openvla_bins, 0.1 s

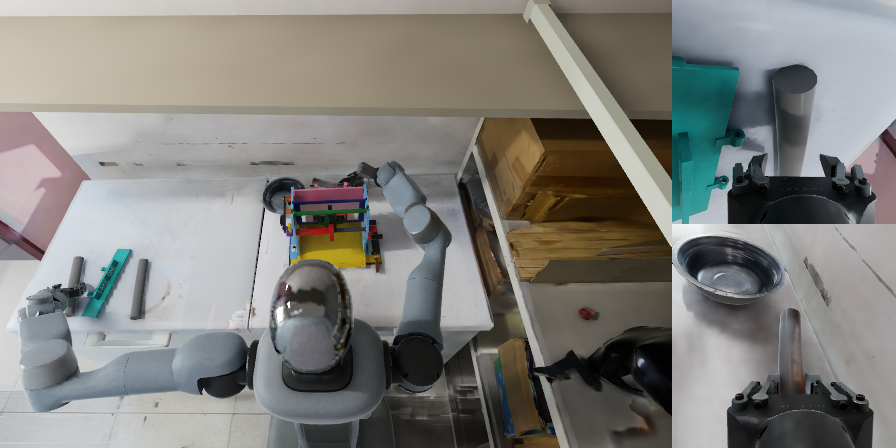R 14 -159 1476, -62 5 79, 25 -93 26, 31. L -948 216 1255, -39 -15 91, -92 2 -39, 65. Camera 1177, -1 -56 -83

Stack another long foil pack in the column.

128 128 128 128 128 128 60 128 128 128 128 128 128 161
